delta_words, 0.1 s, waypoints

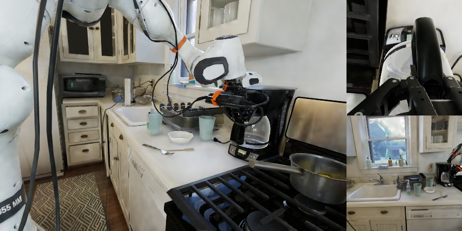R 283 184 700, 35 90 27, -62 0 79, 29. Camera 344, 1 22 98, 100 -4 0

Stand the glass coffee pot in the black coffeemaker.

R right 27 down 11 away 20 tipnear 1 tipleft 1 close 29
